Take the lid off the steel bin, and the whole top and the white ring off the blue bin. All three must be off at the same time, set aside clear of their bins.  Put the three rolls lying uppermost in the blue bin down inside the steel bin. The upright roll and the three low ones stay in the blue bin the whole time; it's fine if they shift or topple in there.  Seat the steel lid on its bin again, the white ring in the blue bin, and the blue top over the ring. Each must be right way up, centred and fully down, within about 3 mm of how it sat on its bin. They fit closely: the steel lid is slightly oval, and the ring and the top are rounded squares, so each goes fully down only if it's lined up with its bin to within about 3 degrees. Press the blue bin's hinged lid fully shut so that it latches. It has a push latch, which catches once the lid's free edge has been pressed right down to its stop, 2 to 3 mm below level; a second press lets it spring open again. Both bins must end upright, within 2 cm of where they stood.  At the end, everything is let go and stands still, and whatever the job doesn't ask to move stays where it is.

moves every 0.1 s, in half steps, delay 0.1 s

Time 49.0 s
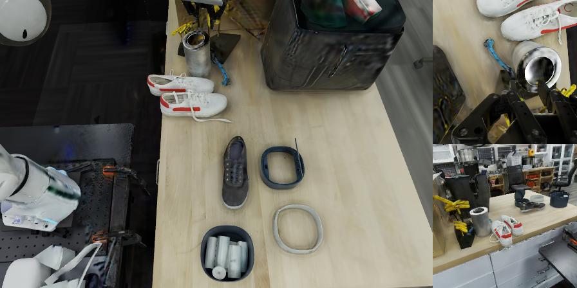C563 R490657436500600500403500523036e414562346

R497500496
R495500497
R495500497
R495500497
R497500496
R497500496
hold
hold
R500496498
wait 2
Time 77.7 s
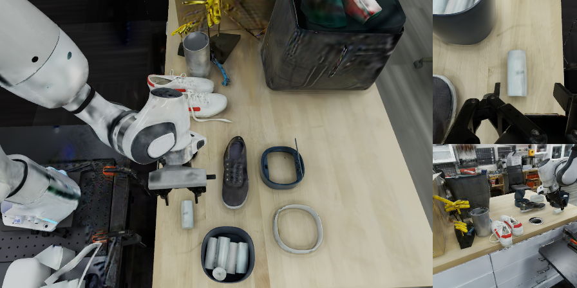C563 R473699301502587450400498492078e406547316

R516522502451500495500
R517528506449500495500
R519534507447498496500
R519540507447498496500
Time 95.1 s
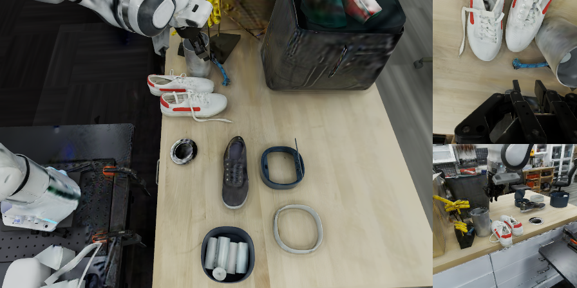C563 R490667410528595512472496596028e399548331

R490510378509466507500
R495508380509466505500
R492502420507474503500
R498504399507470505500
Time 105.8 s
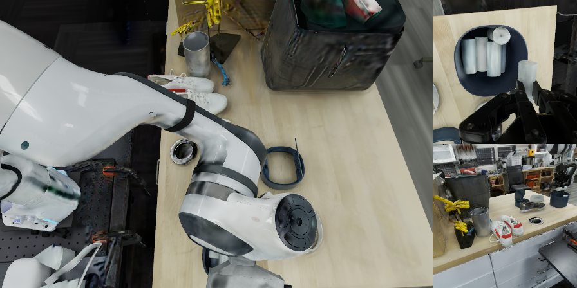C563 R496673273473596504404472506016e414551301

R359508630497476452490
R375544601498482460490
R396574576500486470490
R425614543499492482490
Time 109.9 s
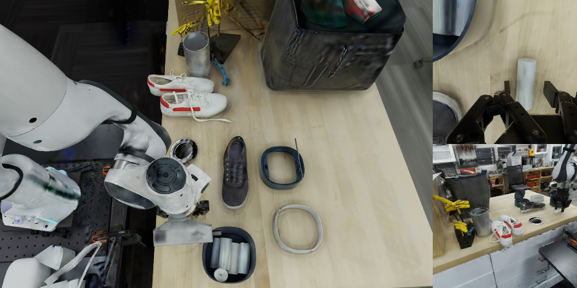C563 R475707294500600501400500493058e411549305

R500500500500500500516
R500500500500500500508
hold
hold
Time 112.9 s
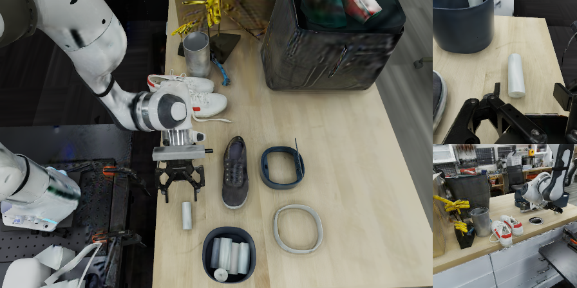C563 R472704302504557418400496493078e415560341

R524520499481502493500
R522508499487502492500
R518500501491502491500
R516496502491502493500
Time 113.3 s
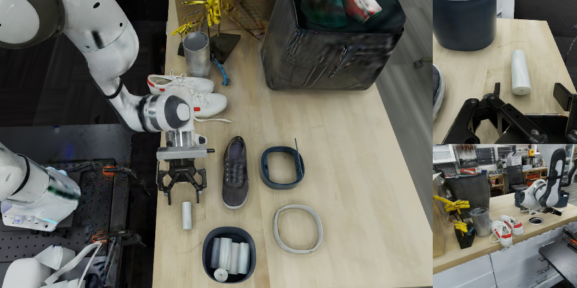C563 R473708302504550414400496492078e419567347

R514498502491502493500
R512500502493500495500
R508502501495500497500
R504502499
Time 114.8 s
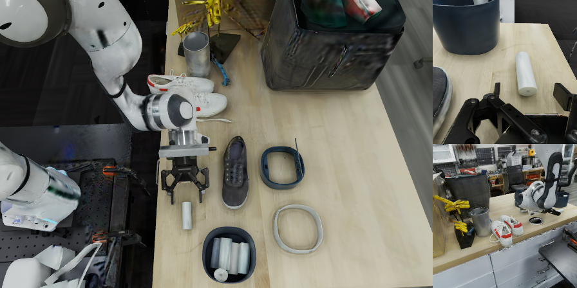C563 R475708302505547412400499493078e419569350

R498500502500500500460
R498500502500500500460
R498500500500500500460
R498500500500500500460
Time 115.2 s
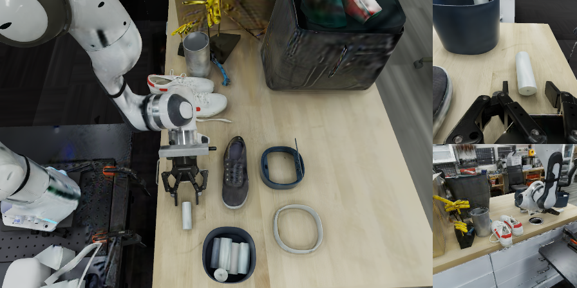C563 R475708302505547412400499493053e419569350

R498500500500500500460
R498500500500500500461
R498500500500500500470
R498500500500500500478
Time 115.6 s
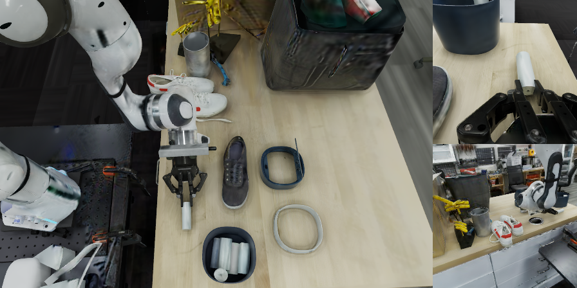C563 R475708302505547412400499493022e419569350

R498500500500500500479
R498500500500500500479
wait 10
R500488500
R500476500502500500490
R499452506510502501490
R499430510518502501490
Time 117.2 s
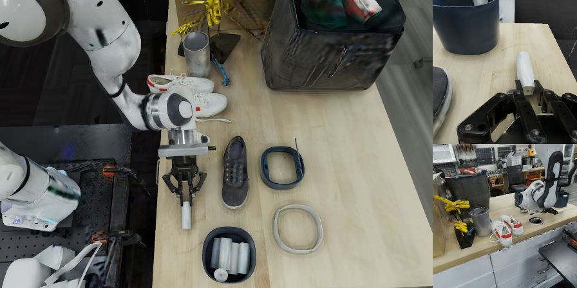C563 R475707302505547412400499493022e418567348

R498394527533504503490
R495366537545506506490
R493356564555510504490
R492354586559510504490
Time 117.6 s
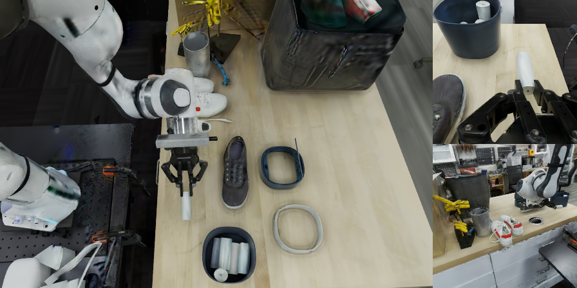C563 R476694308504559419400500496022e410556338

R493366608559510504490
R493380622557508504490
R497392630553506502490
R505398633551506501490
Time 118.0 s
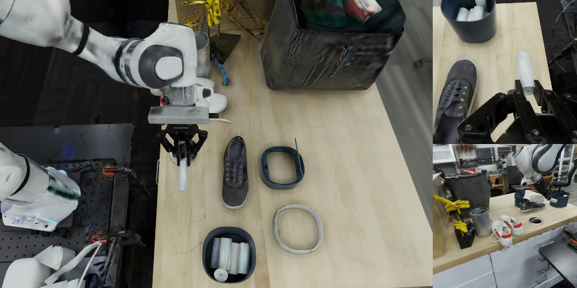C563 R475675325499581441400500502022e396545319

R512404638546508499490
R516408639544508500490
R519418647540506498490
R520428653538506499490
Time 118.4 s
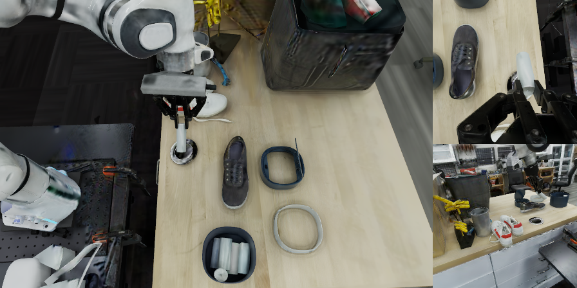C563 R475661347498594465400500507022e388542311

R519446661534504499490
R522460667530504498490
R527478672526504498490
R534496677522504497490
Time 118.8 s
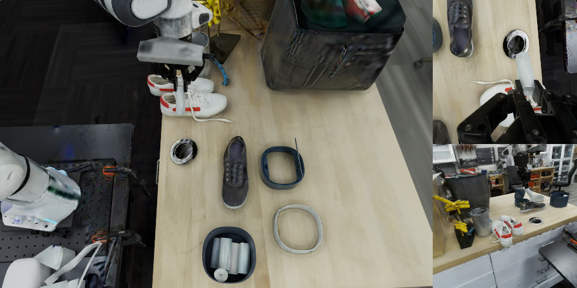C563 R474650370498599484401499510022e387542312

R538512680518506495490
R541520684516506496490
R541524688516506496490
R544524690518506495490
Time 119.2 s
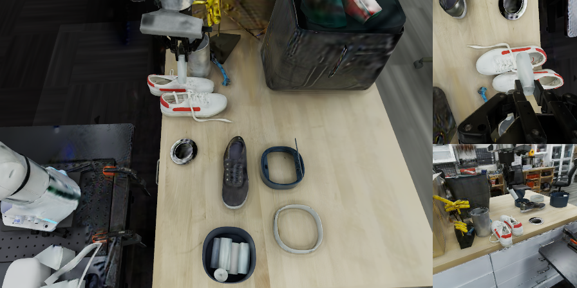C563 R474648395498600496401499512022e391544321

R544522690518506495490
R544522690518508495490
R543522682516508496490
R541522674516506496490
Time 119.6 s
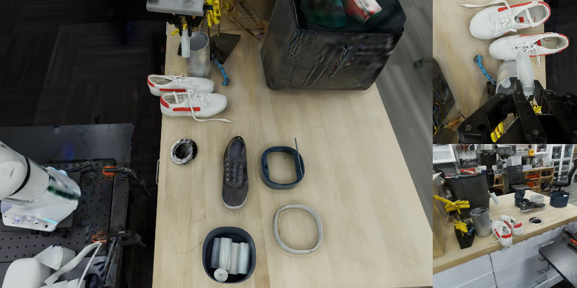C563 R475649421500600506401499514022e397548332

R541524642512506496490
R539524614510504497490
R535522574506504497490
R533520548
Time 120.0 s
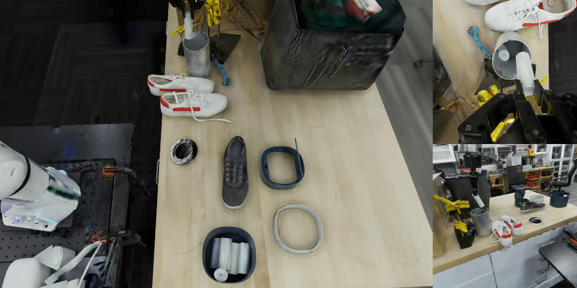C563 R477649439501599512401499515022e401553341

R529518530
R526518523
R523518519
R521520517
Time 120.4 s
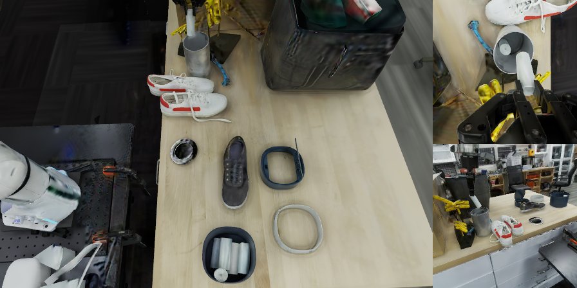C563 R478649442502599513401499516022e402555344

R520518515
R516514512
R513508506
R506500501
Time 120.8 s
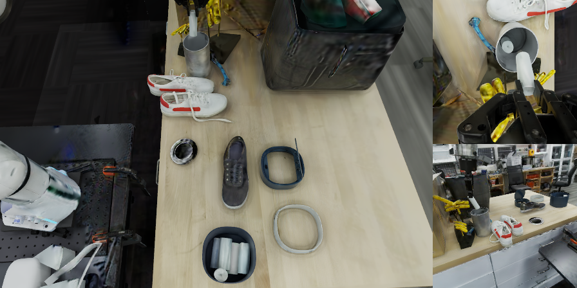C563 R480652444502599513401500516022e404557346

R502496498
R497494496
R495496497
R495498495
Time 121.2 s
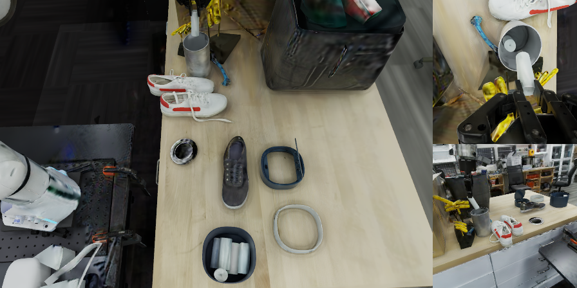C563 R481652445502599514401500517022e405557346

R495498495
R495498495
R495498495
R495498495
R495498495
R495498495
R495498495
R495500495
R495500497
R495500497
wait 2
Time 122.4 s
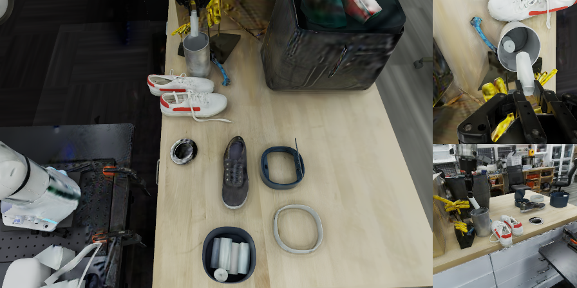C563 R481652444502599514401500517022e404557346

hold
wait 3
R501518496502496500490
R501536492502490500490
R500558486504484499490
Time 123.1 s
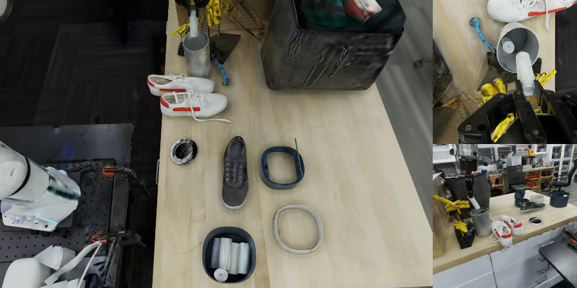C563 R480653444502599513401500516022e404557345

R501574482504480497490
R501580480506478497490
R499582480506478499490
R499580480506480499490
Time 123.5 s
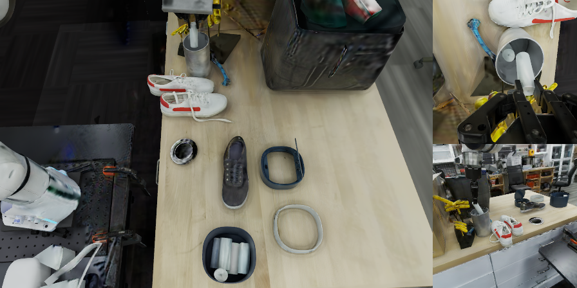C563 R479662440501599515400500507022e405557345

R499578482506480499490
R502568488504484497490
R503558495504488497490
R505550503504494497490
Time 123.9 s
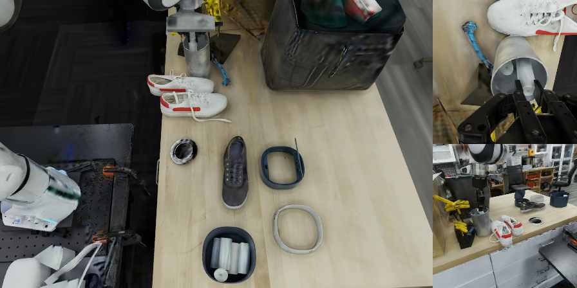C563 R478672436499599516400499498022e407558345

R507546509
R509546509
R512546510
R512536510
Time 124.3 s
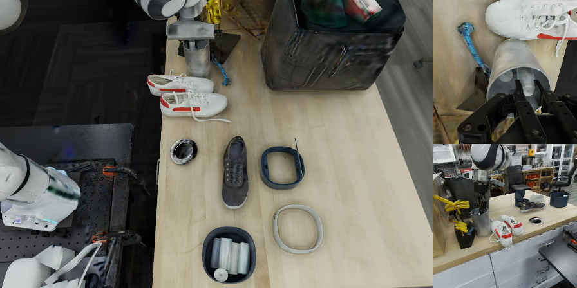C563 R477678435499599517400500497022e408559346

R512524510
R512516510
R512510510
R512510510
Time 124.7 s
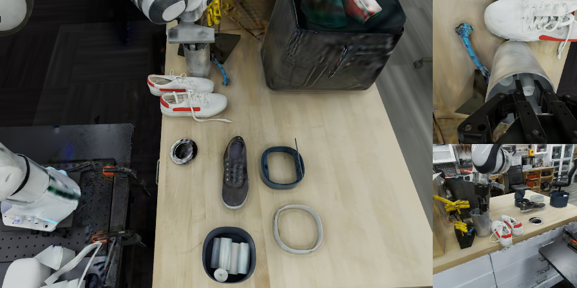C563 R477681436499599517400500497022e409560347

R511510508
R511510508
R509508507
R507504507
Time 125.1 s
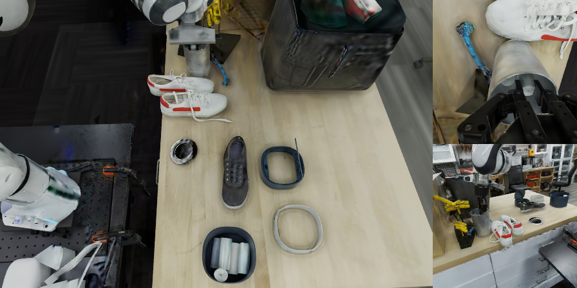C563 R478681436500598518400500496022e409560347

R505500507
R503498506
R503498504
hold
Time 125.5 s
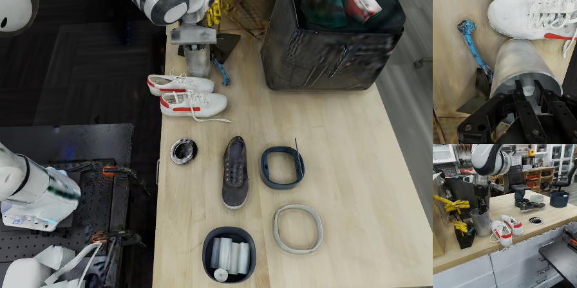C563 R479682437500598518400501496022e410561347

hold
hold
hold
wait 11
R500498498498500500514
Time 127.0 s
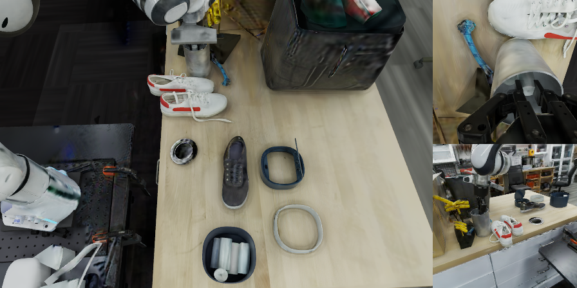C563 R479682437500598518400500496022e410561348

R500498500498500500511
R500498500500500500511
hold
hold
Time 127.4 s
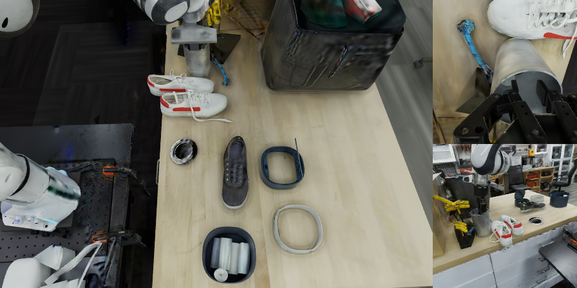C563 R479682437499598518400500496033e410561348

hold
hold
hold
hold
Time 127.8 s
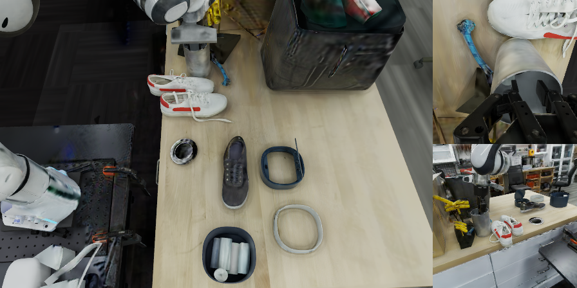C563 R479682437499598518400500496033e410561347

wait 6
R500488498
R500476498
R500452498
R500428498
R497398496
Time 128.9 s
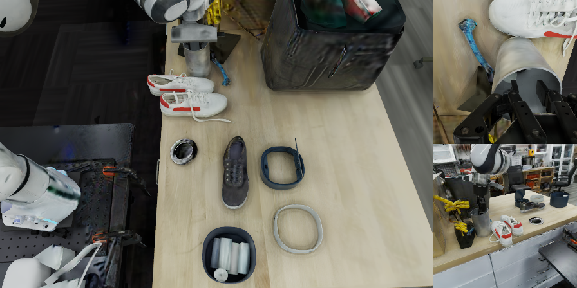C563 R479679437500598518400500496033e409560347

R497376492
R500390470496500501512
R501412451494502501512
R507462412492504501509
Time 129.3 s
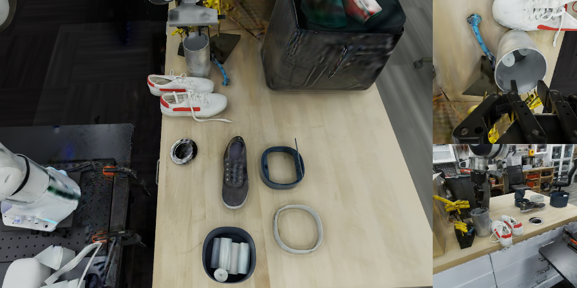C563 R479664437499598519400500495039e406556342

R511502379492504501500
R512532347492504501500
R512542329492502501500
R513538322494502501500
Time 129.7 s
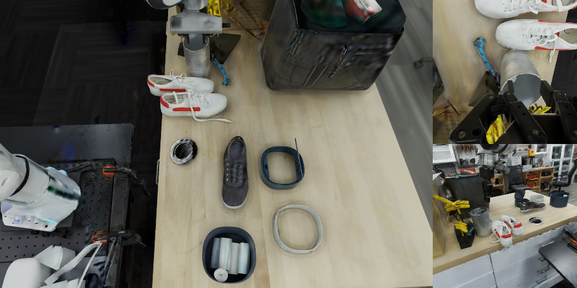C563 R483664421497599516400498498044e404552335

R509532325
R507526327498502498500
R506522329498502498500
R506516329498502500500
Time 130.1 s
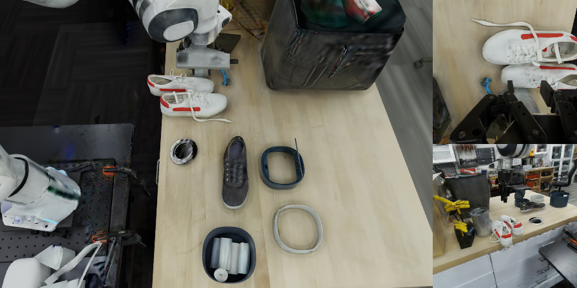C563 R487671395496599512400496500044e403549328

R508512329
R510508331498502498500
R510506331498502498500
R510506333498502498500
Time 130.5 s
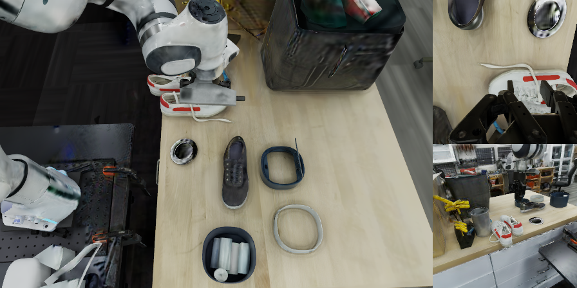C563 R489674369494599510400494502044e401546320

R512506331496502499500
R514506330
R514508330496500499500
R514508332494500501500
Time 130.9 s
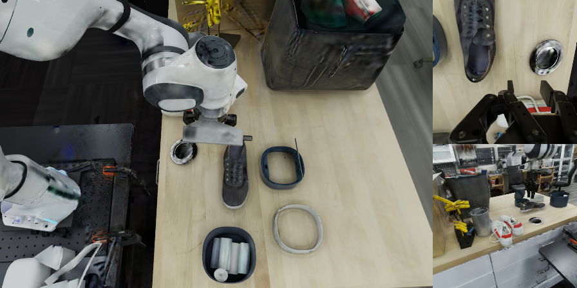C563 R493676344493599509400493505044e401545314

R514508332494500501500
R514508332494500503500
R514510332494500503500
R516514332493500505500
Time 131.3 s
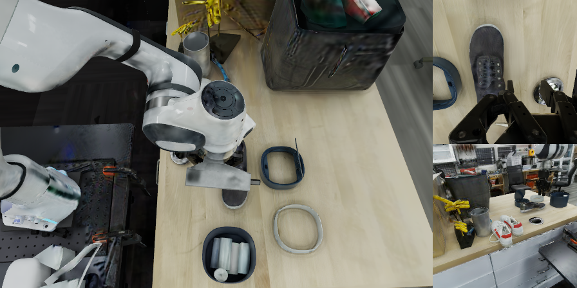C563 R496677318494600507400493507044e402545309

R520516331493500505500
R526518333493500507500
R530518332493500507500
R531518338493500507500
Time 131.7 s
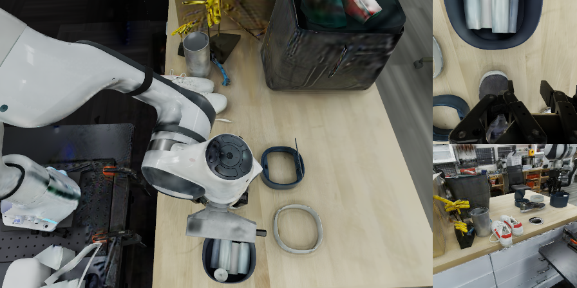C563 R497679292493600505401492509044e406547305

R531518348493500507500
R527514381493500507500
R523512410495498507500
R519508449497498505500
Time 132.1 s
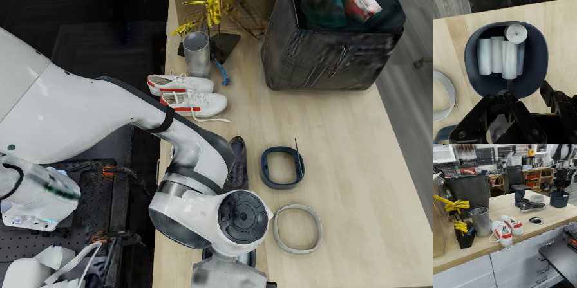C563 R500681271491600503401491511044e412550302

R515504476
R511500490
R507498495
R505498495
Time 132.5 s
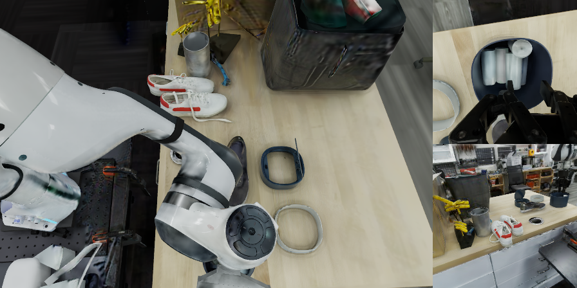C563 R502682267491600502401490511044e415551302

R505498495
R505498495
R503500495
hold
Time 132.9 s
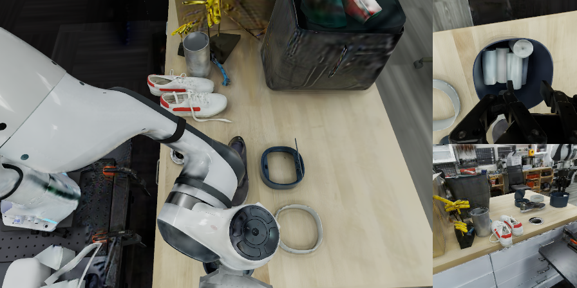C563 R502682266490599502401490510044e416552302

hold
hold
hold
hold
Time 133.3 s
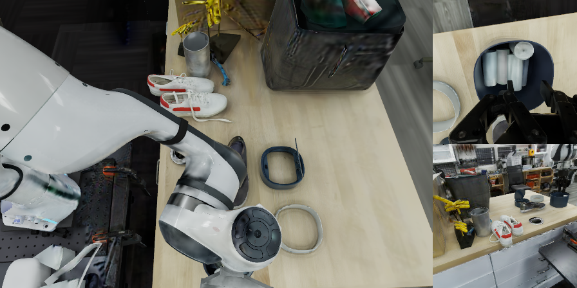C563 R502682266489599502401489510044e416552302

hold
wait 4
R498514502
R500530502
R500552502500498500500
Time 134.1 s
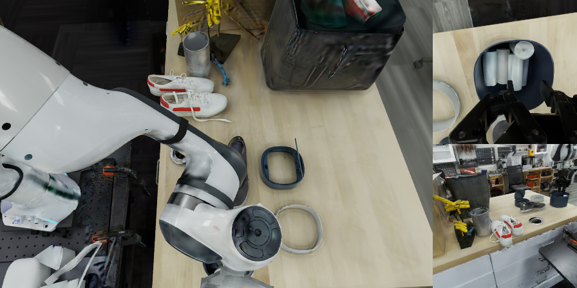C563 R502683266489599501401489510044e417552302

R504572501
R508580501
R510582503
R508566503
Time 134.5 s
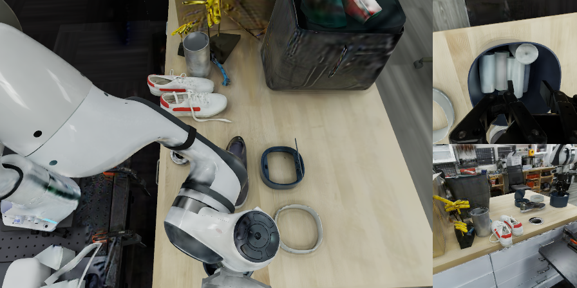C563 R501691266487599501401487509044e421555302

R508550501
R508536499501498494500
R510530499503498493500
R508528499503500493500
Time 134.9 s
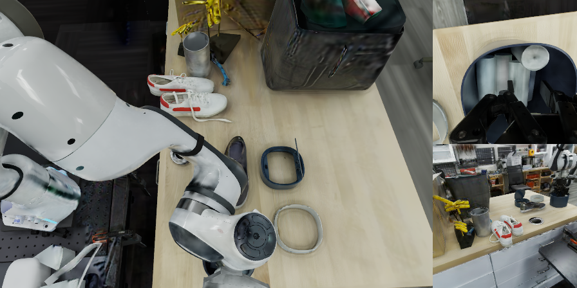C563 R501698266487599500401487508044e426558303

R508530499503500493500
R508532499501500494500
R508532501501500494500
R508526501501500494500
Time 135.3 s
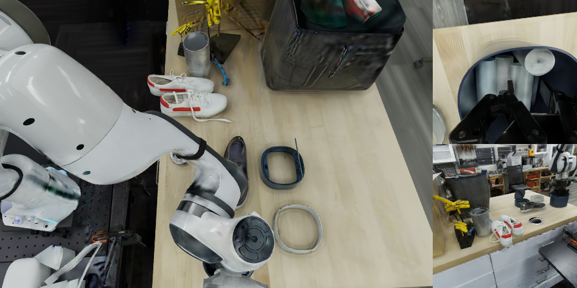C563 R501701266487599501401487508044e427559303

R508518503501502494500
R508512501503502493500
R506508501503502493500
R506508501503502495500
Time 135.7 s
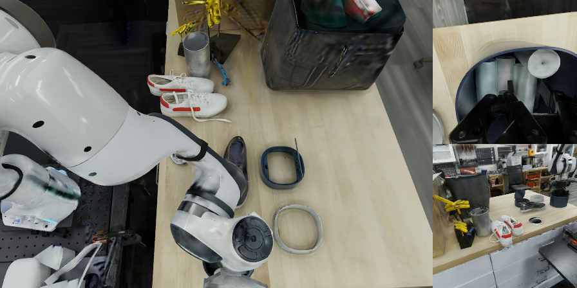C563 R501703266487599500401487508044e428560303

R506508501
R506506501
R504506501
R502504502
